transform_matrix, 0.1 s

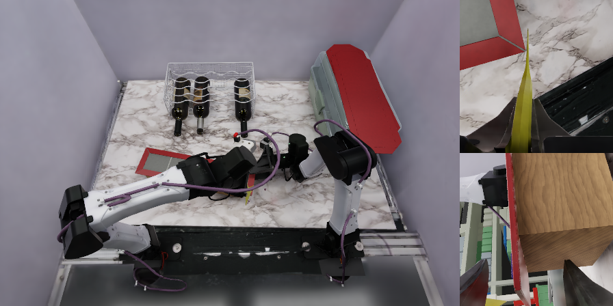R 247 -44 65, -8 99 -9, -2 -9 -100, 50. L 154 -5 171, 40 -46 -79, -40 -86 30, 7. Camera -110 43 852, 49 -1 -87, -1 -100 0
right matrix: 0.997 -0.024 -0.076 0.247 0.074 -0.090 0.993 -0.044 -0.031 -0.996 -0.087 0.065; gripper: 0.050
left matrix: 0.824 -0.402 0.399 0.154 -0.198 -0.864 -0.462 -0.005 0.531 0.302 -0.792 0.171; gripper: 0.007

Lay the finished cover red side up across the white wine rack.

right gripper: 0.010
left matrix: 0.824 -0.404 0.397 0.153 -0.201 -0.864 -0.462 -0.004 0.530 0.301 -0.793 0.168; gripper: 0.000
